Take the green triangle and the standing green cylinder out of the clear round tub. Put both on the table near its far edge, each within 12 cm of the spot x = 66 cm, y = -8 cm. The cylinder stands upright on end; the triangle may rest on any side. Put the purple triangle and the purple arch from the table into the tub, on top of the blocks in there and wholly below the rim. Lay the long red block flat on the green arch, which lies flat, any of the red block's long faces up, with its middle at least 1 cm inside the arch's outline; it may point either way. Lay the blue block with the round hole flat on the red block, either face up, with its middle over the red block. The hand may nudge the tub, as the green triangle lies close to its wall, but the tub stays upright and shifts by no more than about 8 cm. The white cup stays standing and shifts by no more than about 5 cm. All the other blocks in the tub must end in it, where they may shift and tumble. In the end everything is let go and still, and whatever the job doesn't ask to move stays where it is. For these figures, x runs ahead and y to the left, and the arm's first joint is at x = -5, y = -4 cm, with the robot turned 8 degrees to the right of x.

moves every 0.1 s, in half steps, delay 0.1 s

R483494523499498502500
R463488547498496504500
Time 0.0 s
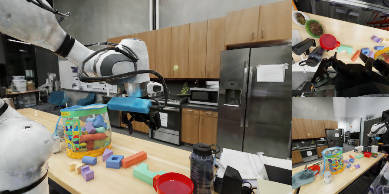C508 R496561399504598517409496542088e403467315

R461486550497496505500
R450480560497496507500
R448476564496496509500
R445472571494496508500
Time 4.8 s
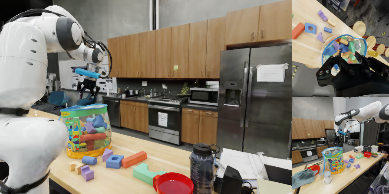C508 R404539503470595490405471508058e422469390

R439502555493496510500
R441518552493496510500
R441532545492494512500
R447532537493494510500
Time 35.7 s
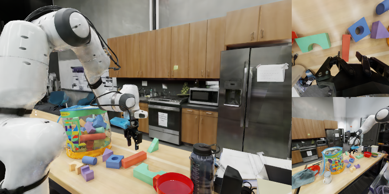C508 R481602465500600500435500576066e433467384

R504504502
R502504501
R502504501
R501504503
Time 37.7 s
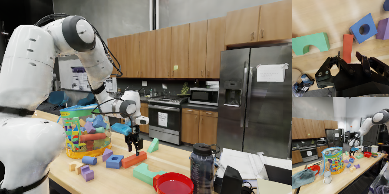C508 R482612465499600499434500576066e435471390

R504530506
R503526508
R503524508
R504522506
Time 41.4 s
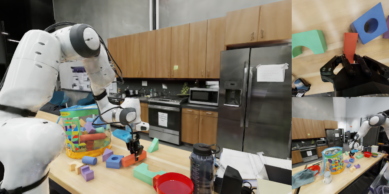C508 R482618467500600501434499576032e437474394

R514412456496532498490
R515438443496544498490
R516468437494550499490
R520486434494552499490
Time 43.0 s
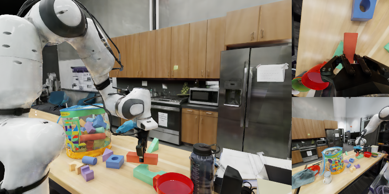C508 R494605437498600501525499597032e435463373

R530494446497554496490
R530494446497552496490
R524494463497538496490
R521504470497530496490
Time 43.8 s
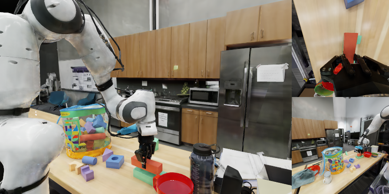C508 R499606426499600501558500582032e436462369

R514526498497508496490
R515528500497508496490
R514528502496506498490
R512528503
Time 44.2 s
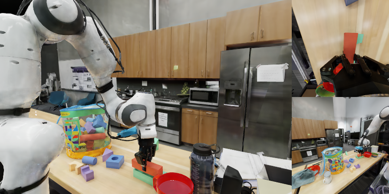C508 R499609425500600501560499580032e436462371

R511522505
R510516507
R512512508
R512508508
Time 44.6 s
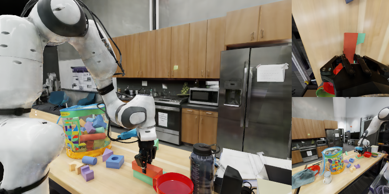C508 R499611424499600501561500579032e437463373

R512506508
R512506508
R512506508
R510506507
R506504505
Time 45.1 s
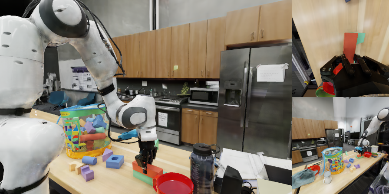C508 R500612425500600500562500579032e438464374

R503502504
hold
hold
hold
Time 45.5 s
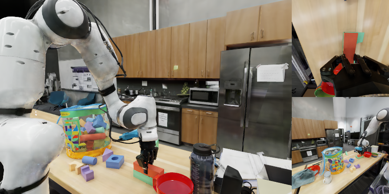C508 R501612425500600500561500579032e438464375

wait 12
R498498499500500500528
R498498499500500500528
R498498499500500500528
R498498499500500500521
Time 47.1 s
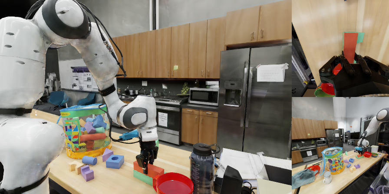C508 R501612426500600500561500579044e438464375

R498498499500500500512
hold
hold
hold
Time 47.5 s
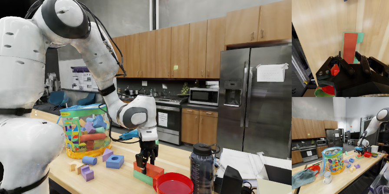C508 R500612426500600500561500579060e437464374

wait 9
R501470498
R501440498
R487412509500496500500
R474392523503492499500
R452418542503488499500
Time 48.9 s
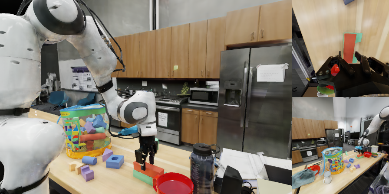C508 R500605426500600499561501579060e436462369

R436452552503484499500
R425488556501482498500
R444506540498486499500
R446516541498484499528
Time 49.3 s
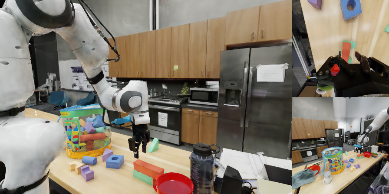C508 R491597433499600501555500584060e432459361

R446516545499484497528
R439518555499482497525
R455518545499486497516
R452520550499486497506
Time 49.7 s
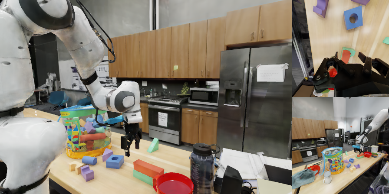C508 R481597439499600500548500588086e430459362

R450522554501484498500
R441524565502482496500
R456522557502486496500
R454524560501486498500
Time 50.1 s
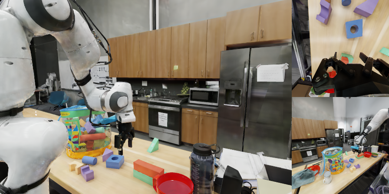C508 R471599445500600499539501592088e429460365

R456524561501488498500
R454522565503488499500
R455522563503488499500
R470520550502492501500
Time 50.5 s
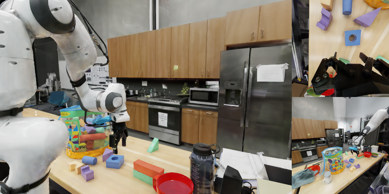C508 R464600450500600499533501595088e428460368

R477520544502494501500
R481520540502496501500
R481518540502494501500
R481518540
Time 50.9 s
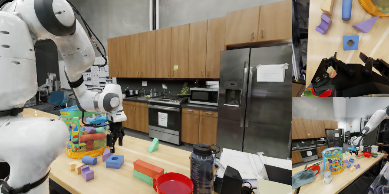C508 R460601454500600499529501596088e427461371

R482518538
R483518536502496501500
R484518534
R484518534502496501500
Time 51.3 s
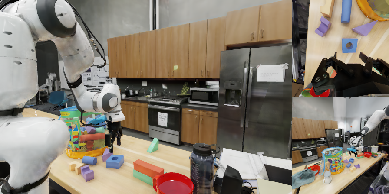C508 R457601457501600499526501596088e426461372

R487516532
R492516527
R495516524
R496514522
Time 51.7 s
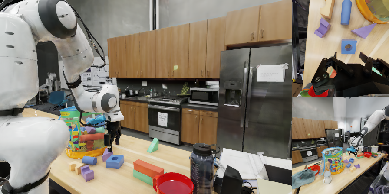C508 R456601458501600499525501597088e426462373

R497514521
R497514521
R498514519
R500512513
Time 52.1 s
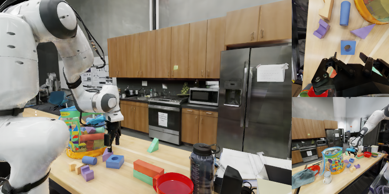C508 R455602459500600499526501597088e426462375

R503508508
R504502502
R504498500
R504494497
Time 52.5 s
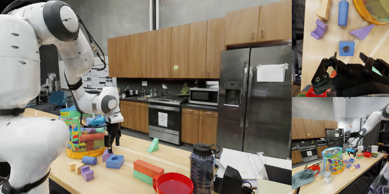C508 R455604461500600499526501597088e426463377

R502494496
R499496497
R497496496
R497496496
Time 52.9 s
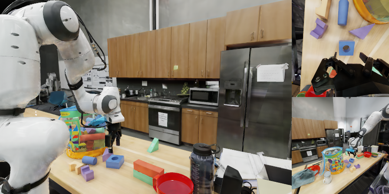C508 R456604461500600500525500597088e426463377

R497496496
R497496496
R497496496
R498496495
R498498495
R498500495
R498500495
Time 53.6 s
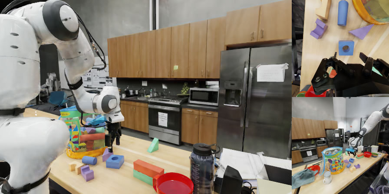C508 R456603461500600500525500597088e426463377

R498500495
hold
hold
hold
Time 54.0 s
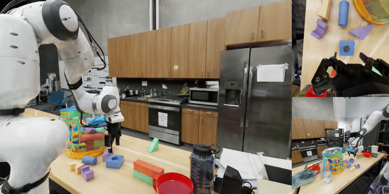C508 R455603461500600500525500597088e426463376

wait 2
R503522504
R504544506500498500500
R506562507
R507574510
R507562512
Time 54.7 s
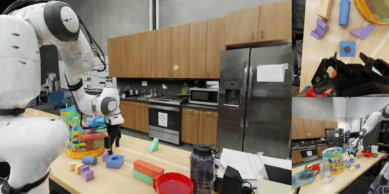C508 R455607460499600500525501597088e426464378

R507558512
R507550514
R508546517
R508538517
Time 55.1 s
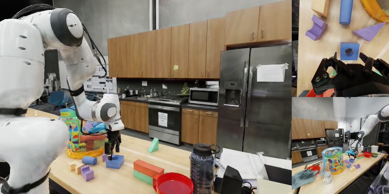C508 R455614459499600499525501597088e427466384

R508534517
R508532517
R509532518
R509534518
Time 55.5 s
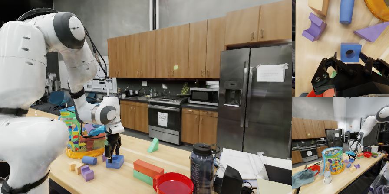C508 R455617459499600499525501597088e427467386

R509534518
R509534518
R509528518
R508522517
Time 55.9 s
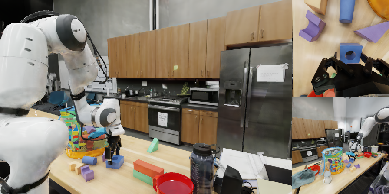C508 R455620459499600499525501597088e427468389

R508516517
R507514519
R508514517
R508514517
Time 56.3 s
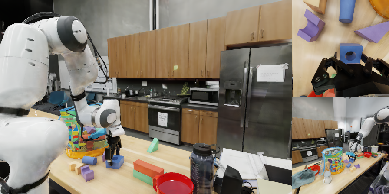C508 R455620460499600499525501597088e427469390

R507514514
R507510510
R504506506
hold
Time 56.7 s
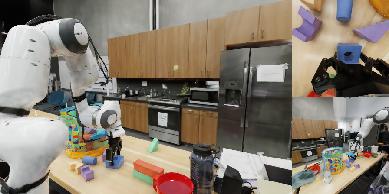C508 R456622461500600500524500597088e428470391

hold
R498496499
R498496499
R499496497
R499496497
R499496497
R499496497
R499496497
R499496497
R499496497
R499496497
R497498496
R497498496
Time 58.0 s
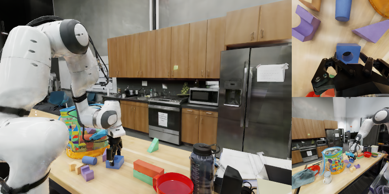C508 R456622462500600500524500597088e428471392

R498500495
R498500495
R497500496
hold
hold
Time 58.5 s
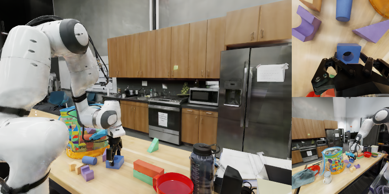C508 R456622461500600500524500597088e428470392

hold
hold
R500500500500498500460
R500500500500498500460
R500500500500498500460
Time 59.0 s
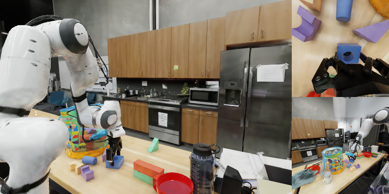C508 R456622461500600500524500597080e428470392

R500500500500500500460
R500500500500500500460
R500500500500500500460
R500500500500500500460
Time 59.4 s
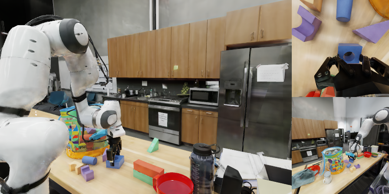C508 R456622461500600500524500597070e428470391

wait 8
R500470500
R500438500
R501400498
R503372495
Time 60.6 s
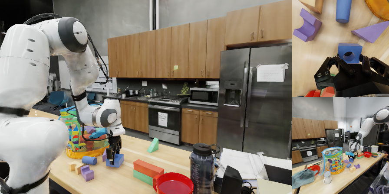C508 R455618462499600501524500597070e427469389

R528372473
R551384451
R569424433
R580458423
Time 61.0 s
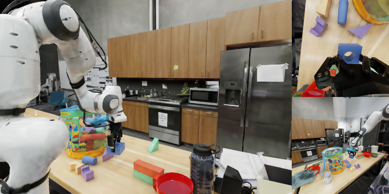C508 R459601461498600501523499597070e427462375

R581484421
R563496441
R561498445
R565496446
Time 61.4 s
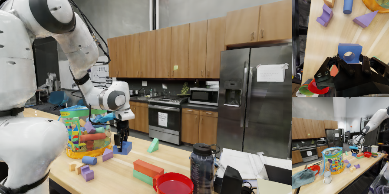C508 R469597451498600501525499597070e429460367

R577494439
R564494448
R567492447
R568492444
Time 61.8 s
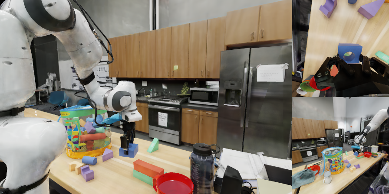C508 R478597443498600501525499597070e430460364

R575492438
R564492448
R565492446
R565492446
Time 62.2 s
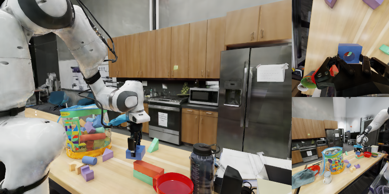C508 R487596436499600502525499597070e431459362

R566492445
R558494452
R547504460
R539512468
